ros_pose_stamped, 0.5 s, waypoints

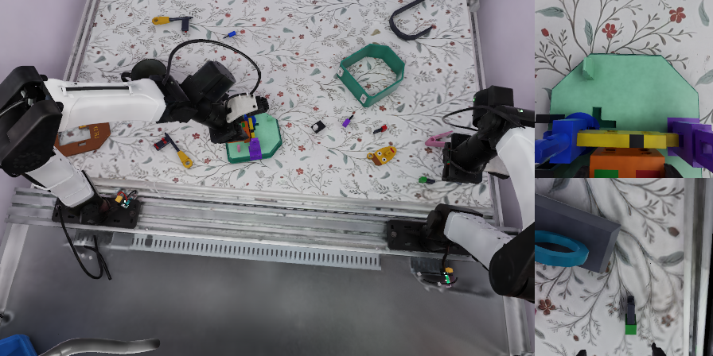R 149 -419 80, 2 -3 -100, -99 12 -3, 39. L 223 68 64, 14 -52 -84, -96 -28 1, 44. Camera -154 -21 854, 31 2 -95, 8 -100 1
right_pose: {position: {x: 0.1487, y: -0.4194, z: 0.0802}, orientation: {x: 0.662, y: -0.750, z: 0.020, w: 0.003}}
right_gripper: {position: 0.0387}
left_pose: {position: {x: 0.2232, y: 0.0684, z: 0.0637}, orientation: {x: 0.768, y: -0.576, z: 0.222, w: 0.173}}
left_gripper: {position: 0.0437}

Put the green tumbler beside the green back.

right_pose: {position: {x: 0.1410, y: -0.4160, z: 0.0767}, orientation: {x: 0.659, y: -0.752, z: 0.004, w: 0.007}}
right_gripper: {position: 0.0399}
left_pose: {position: {x: 0.2318, y: 0.0575, z: 0.0664}, orientation: {x: 0.758, y: -0.575, z: 0.252, w: 0.180}}
left_gripper: {position: 0.0279}
